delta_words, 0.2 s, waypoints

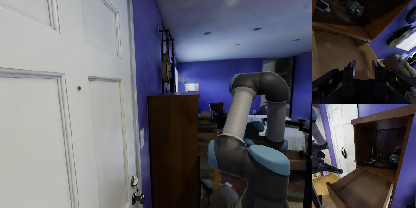R 531 395 1195, -46 36 81, 52 -63 58, 36. Camera 478, 0 12 99, 100 3 0

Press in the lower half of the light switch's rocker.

R left 89 up 15 near 59 tipnear 1 ccw 3 tipright 1 open 1
